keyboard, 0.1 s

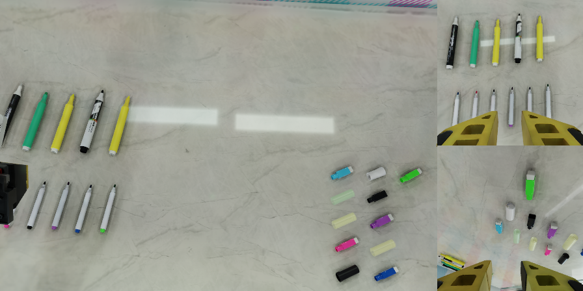R 364 627 224, -48 88 4, 37 25 -89, 22. L -285 552 169, 8 81 58, 99 0 -13, 18. Camera 755, 0 94 35, 100 0 0

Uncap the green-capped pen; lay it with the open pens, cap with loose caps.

esc
